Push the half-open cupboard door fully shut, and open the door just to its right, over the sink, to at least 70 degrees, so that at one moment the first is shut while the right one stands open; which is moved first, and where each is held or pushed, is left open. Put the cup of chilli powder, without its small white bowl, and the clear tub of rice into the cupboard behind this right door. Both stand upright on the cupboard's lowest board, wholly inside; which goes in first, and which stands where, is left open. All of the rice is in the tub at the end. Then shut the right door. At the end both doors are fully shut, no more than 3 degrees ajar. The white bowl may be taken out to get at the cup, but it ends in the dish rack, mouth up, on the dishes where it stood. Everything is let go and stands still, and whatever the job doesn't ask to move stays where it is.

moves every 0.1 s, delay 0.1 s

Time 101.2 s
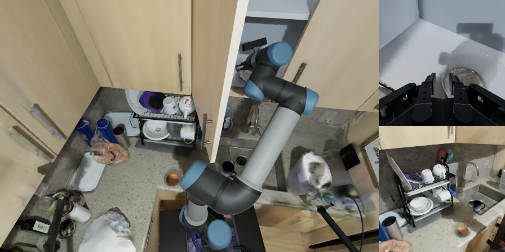C553 R561642443484570570594489531025

R504482481
R504482482
R504486486
R503490490
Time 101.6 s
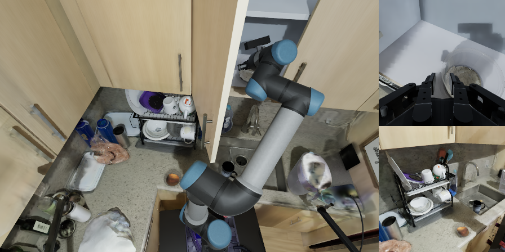C553 R562638439484570570594489531025

R502494494
R502496497
R501497498
R501498499
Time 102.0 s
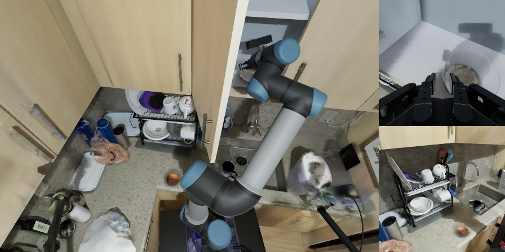C553 R563636437484570570594489531025

hold
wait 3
R499500492500499501500
R497499469501498502500
R491499438502497504500
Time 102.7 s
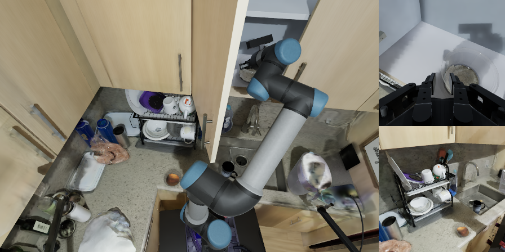C553 R563636436484569570594489531025

R480502406503497505500
R466507385506497507500
R450515378509498508500
R456516406508499507500
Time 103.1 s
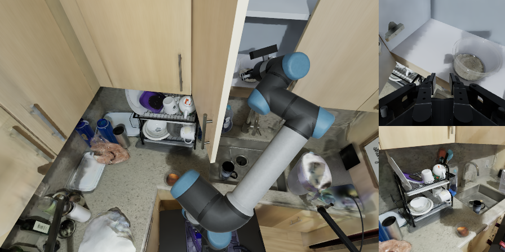C553 R560635416480567572594492534025

R448523417511501506500
R447528433512502505500
R449531446513503505500
R458528461511503504500
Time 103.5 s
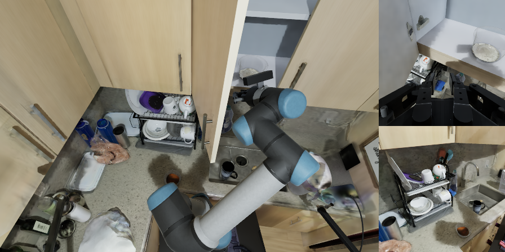C553 R548639394477559577594494533025

R471521476508503503500
R483514487505502502500
R492509494503501501500
R497506498
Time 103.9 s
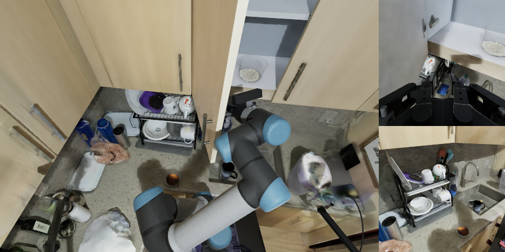C553 R540644386477553582595494530025

R499504499
R500503500
R501503500
R501502500
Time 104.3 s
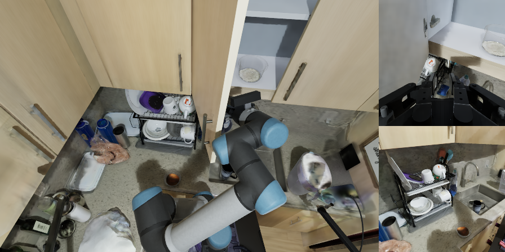C553 R539645385477552583595494530025

hold
hold
hold
hold
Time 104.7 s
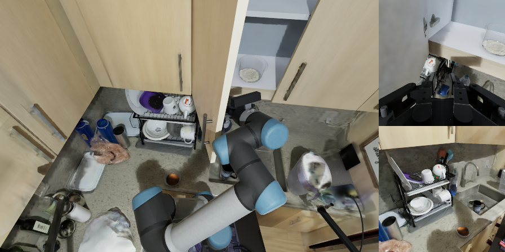C553 R539645385477552582595494530025

R503504502499499500500
R509517508498495498500
R518538517497489496500
R525567528496481493500
R527599539495472490500
R520633548495464488500
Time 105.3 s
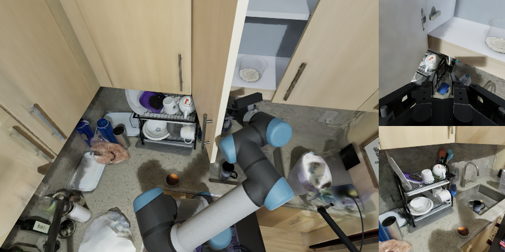C553 R543653389472554579592492538025

R513613540496470490500
R498638542496465489500
R493604530497474492500
R476634531497466490500
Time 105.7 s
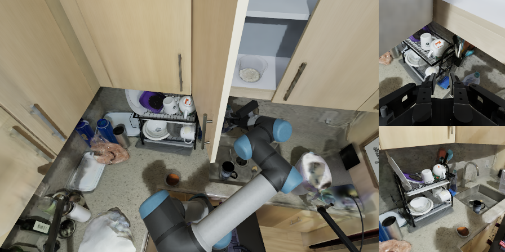C553 R547682399457560568578487561025

R477604522498474492500
R458638519498465491500
R464608512499473493500
R442640503499464492500
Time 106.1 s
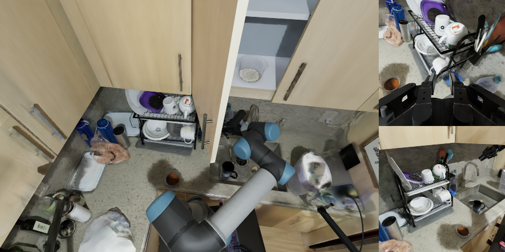C553 R542710405446564555560483578025

R452608499500472494500
R429637485500463493500
R443605485500471494500
R423629467501464494500
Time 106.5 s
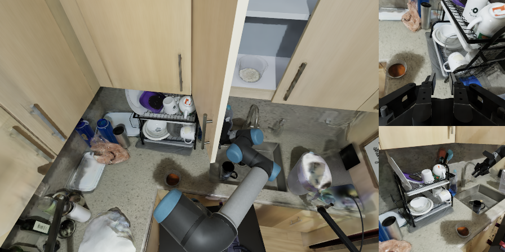C553 R529740405438568539536481591025

R439598471501472495500
R423615452501465495500
R440586459501473496500
R429598441501468497500
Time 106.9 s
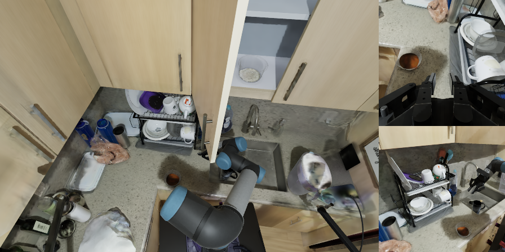C553 R513767398432570522510479597025

R446573452501475498500
R439580436502472498500
R438577427502470498500
R441572424502471498500
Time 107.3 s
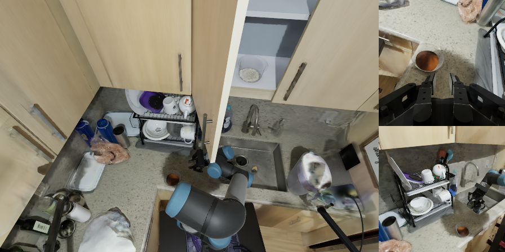C553 R499787385430571507487478597025

R452557435501476499500
R468539453501483499500
R481523471501490500500
R490512484501495500500
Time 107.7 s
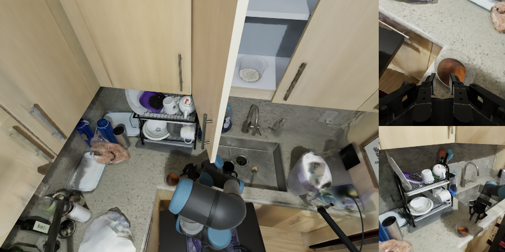C553 R488801369431572494468477592025

R495506492
R498503496
R499501498
hold
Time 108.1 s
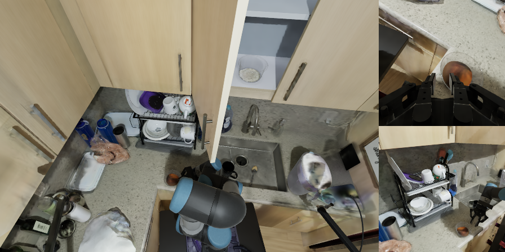C553 R486803366431572492465476591025

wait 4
R496504501
R492508500
R488513500
R485516499
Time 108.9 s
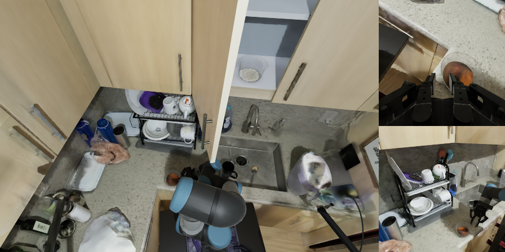C553 R485804366431572492464476590025

R487514498
R486515498
R485515498
R484516498
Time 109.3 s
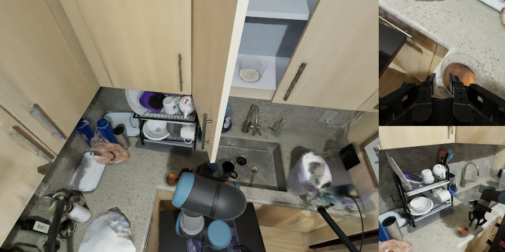C553 R482808366431572492464476590025

R484516498
R485515498
R488513498
R490510498
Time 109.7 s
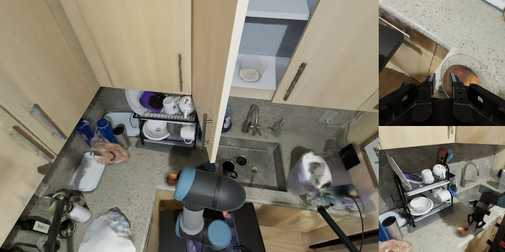C553 R479812365431572492464476590025

R493507499
R495505499
R496503499499500500475
R497502500499500500475
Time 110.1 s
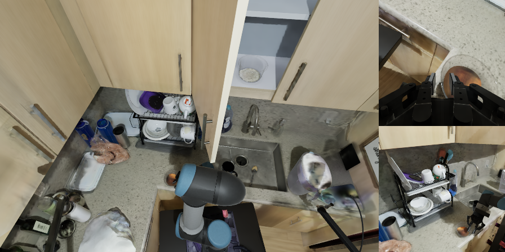C553 R477814365432572492464476590025

R498501500499500500475
hold
R500500501500500500483
R500500501500500500494
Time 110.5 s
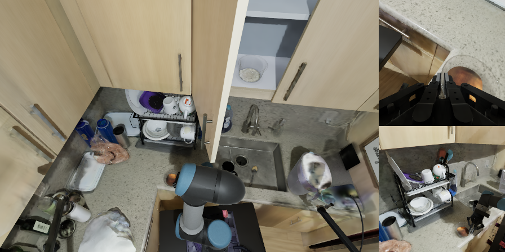C553 R476814364432572491464477590006

R501500501500500500494
R501500501500500500494
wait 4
R501497500
R501494500
R501488500
R501483501
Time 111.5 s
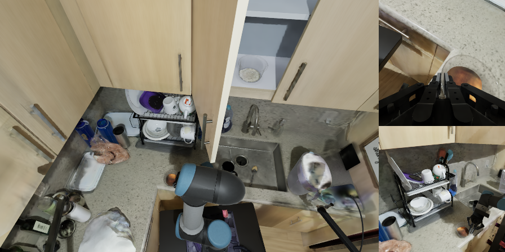C553 R476813364431572491464477591006

R501479501
R501476502
R501476502
R501481501
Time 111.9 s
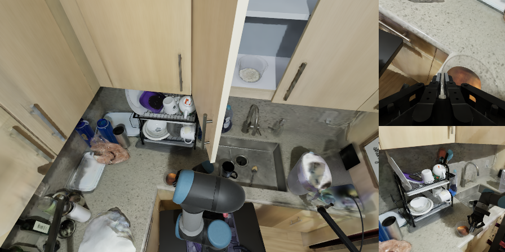C553 R476809364431572491464477591005

R501487501
R501492501
R501495501
R501497501
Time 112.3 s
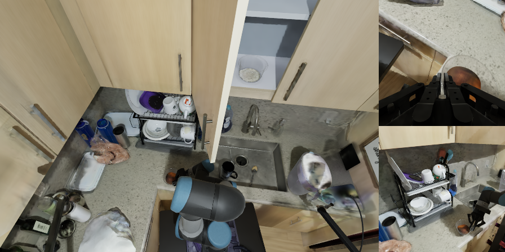C553 R476806364431572491464477591005

R501498501
R501499501
hold
hold
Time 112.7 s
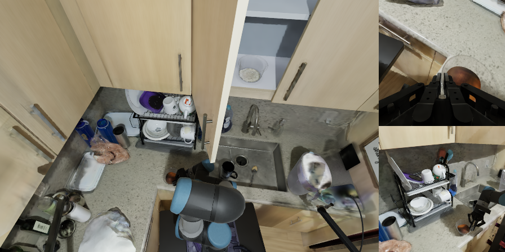C553 R476805364431572491464477591005

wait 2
R503497505500501500494
R511489518500504500494
R524475537500509500494
R541457558500515499494
R560435576500522499494
R580411587500528499494
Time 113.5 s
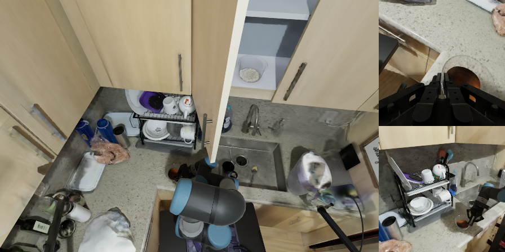C553 R481800372431573496470477592005

R567424570500523499494
R581405569500527500494
R560428547500520500494
R576404547500525500495
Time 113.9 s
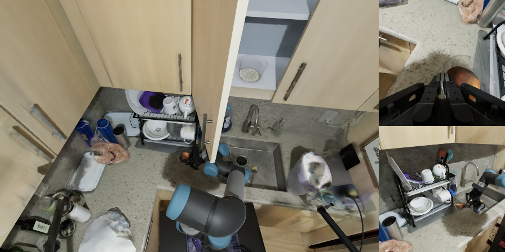C553 R498781392433573510489477597005

R589379542500530500495
R574397531500525500495
R584374522500530500495
R561405512500522500495
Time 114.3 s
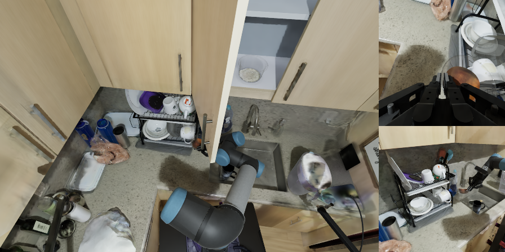C553 R517757403437574524510477597005

R567383501500527501495
R548411498500520501495
R552388487500525501495
R550372474500529501495
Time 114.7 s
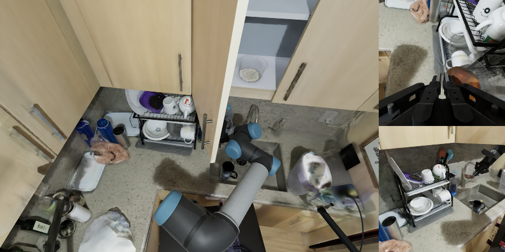C553 R532732405443574536529477593005

R539394476500524501495
R533385466501527501495
R522385459501527501495
R513386453501528501495
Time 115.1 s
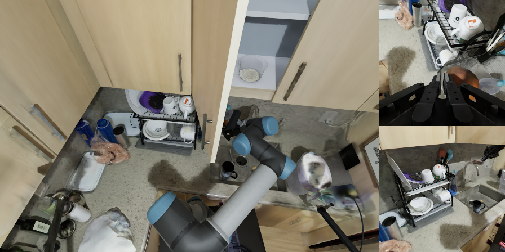C553 R543704399452573548549477584005

R503394452501527501495
R496411457501523501495
R492435467501518501495
R493458479501511501495
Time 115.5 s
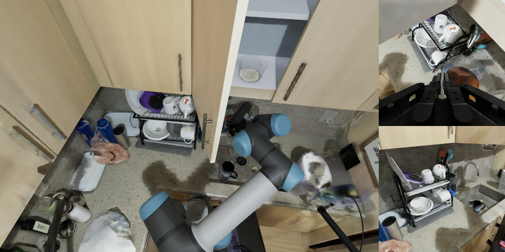C553 R546679389463573558566477572005

R495476488501507501495
R497488494500503501495
R498494498
R499497499
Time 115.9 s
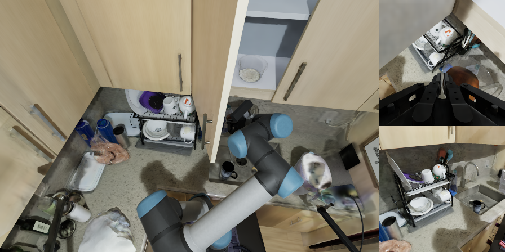C553 R545671384467572561571477567005

hold
hold
hold
hold
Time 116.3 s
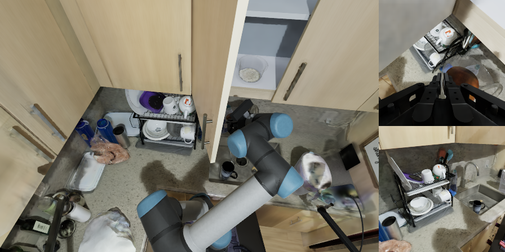C553 R544671384467572560571477566005

hold
R501496505
R501484515500498499495
R500466533499496499495
R496449555499493498495
R488436578499491498495
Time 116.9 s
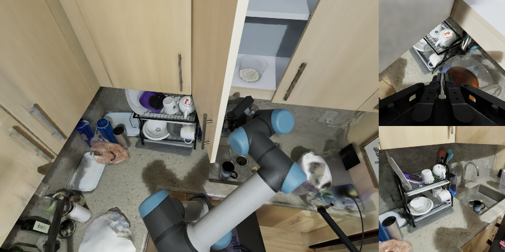C553 R545667387466573560571478567005

R477431598499490499495
R478446581500492499495
R466451589501492500495
R456458589501493500495
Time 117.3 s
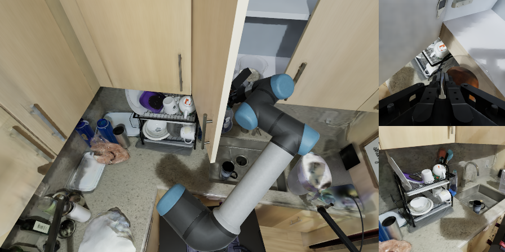C553 R541652407462573557565478572005

R450464587502493500495
R453472573502494500495
R464482551501496500495
R476489530
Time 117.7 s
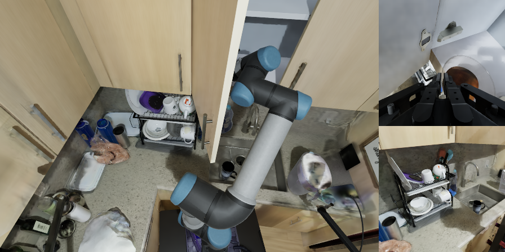C553 R530643426459573555561477576005

R487495516
R493497507
R496499503
R498499502
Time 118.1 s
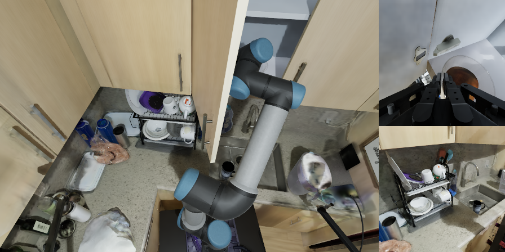C553 R526641432458573555560477576005

hold
hold
hold
hold
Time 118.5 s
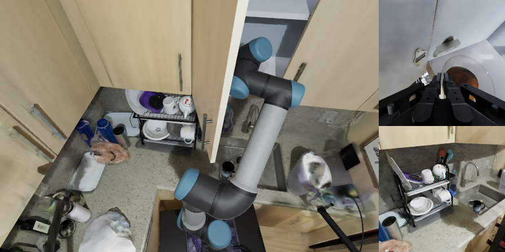C553 R525641432458573555560477577005

hold
R501504504
R502507509
R503510514
R504513518
R503512516
R503513517
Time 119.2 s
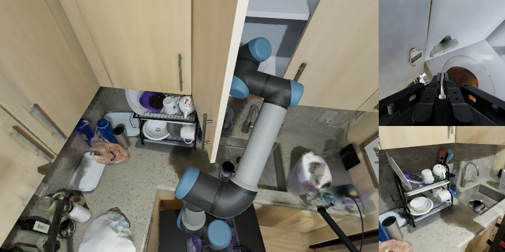C553 R526642435458572555560476576005

R503513518
R504514519
R504515520
R503513517
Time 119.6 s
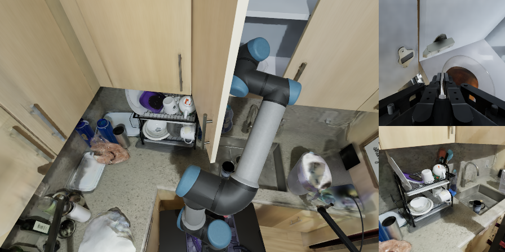C553 R527645439459572555560476576005

R503515515
R502516514
R502515511
R502514508
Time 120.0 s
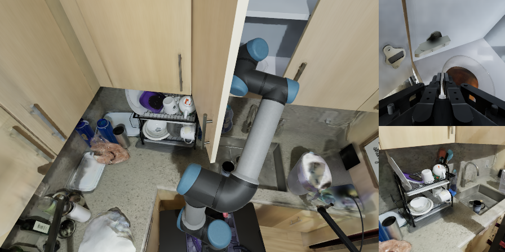C553 R527647443459572555560476576005

R501511506
R501509504
R500506502500500501520
R500505501500500501520
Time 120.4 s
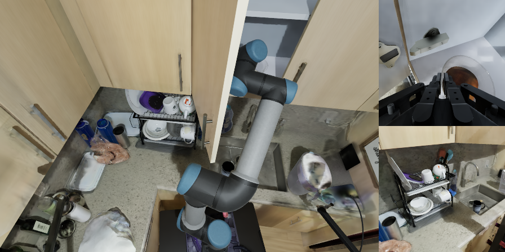C553 R527650444459572555560476576005

R500504501500500501520
R500504500499500501520
R500503500499500500516
hold
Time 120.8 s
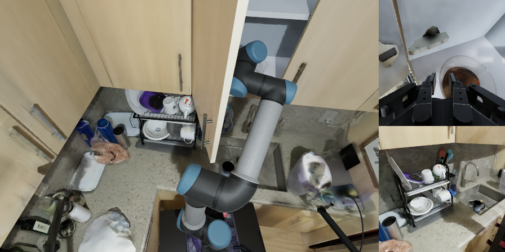C553 R527650445458572555560476576024

hold
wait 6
R502494497
R505490493
R507486490
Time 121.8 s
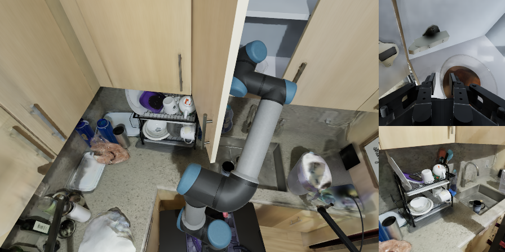C553 R527651444458573555560477577025

R509484488
R509484488
R510484488
R510483487
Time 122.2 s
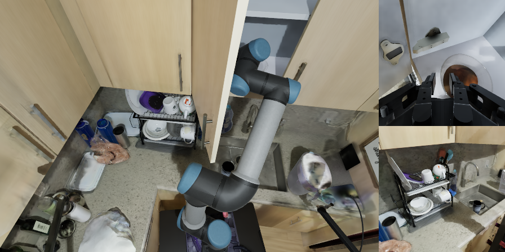C553 R529647442458573554560477577025

R511483487
R511482486
R511483488
R508488491
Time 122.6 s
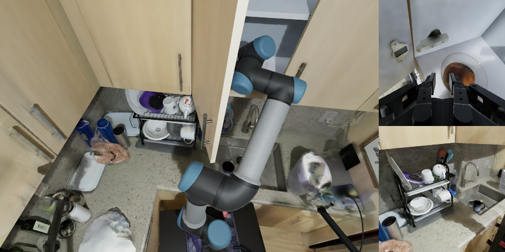C553 R531643439458573554560477577025

R506492494
R504495497
R503497498
R502498499
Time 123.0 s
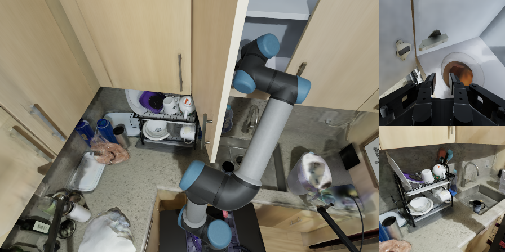C553 R533641437458573554560477577025

hold
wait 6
R502500498501501500500
R509498492503502500500
R520495482505505500500
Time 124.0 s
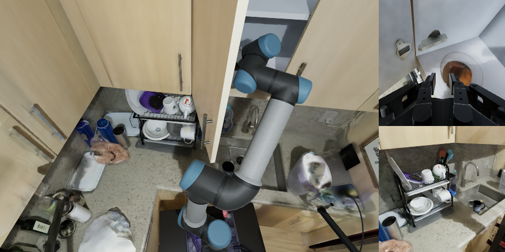C553 R533641437458572555560477576025

R531493470508507500500
R541493458511510499500
R547495446514513498500
R549500437517515497500
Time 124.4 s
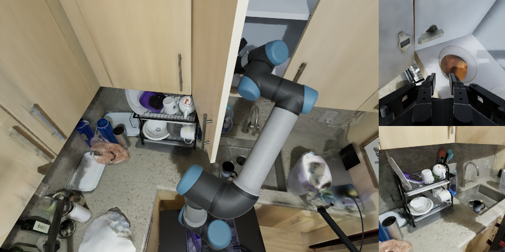C553 R540639431461569561564472572025

R548507430518517495500
R543516427519518494500
R538524428519518492500
R531532432518518491500
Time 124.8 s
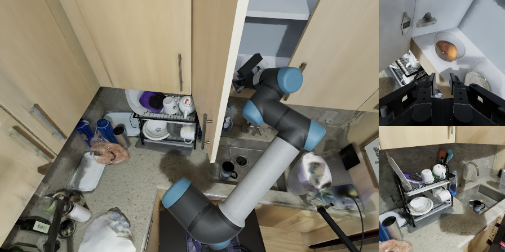C553 R553639415472560575572461557025

R525538438517517490500
R520542446515516489500
R515542455513514490500
R511539465510512491500
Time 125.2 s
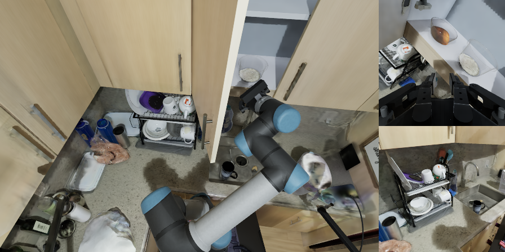C553 R560647400488549586576448540025

R508531475507509493500
R505522485504505495500
R503514492502503497500
R501508496
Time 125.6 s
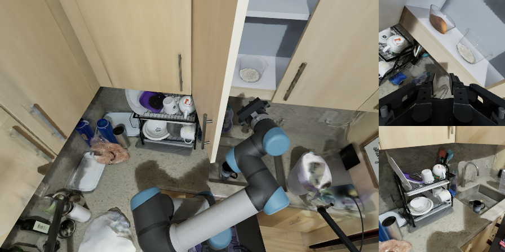C553 R562655393498544590575441530025

R500505498
R500503499
R500502500
hold
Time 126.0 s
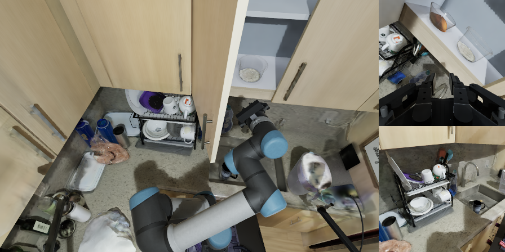C553 R562656392499543590575440529025

hold
hold
hold
hold
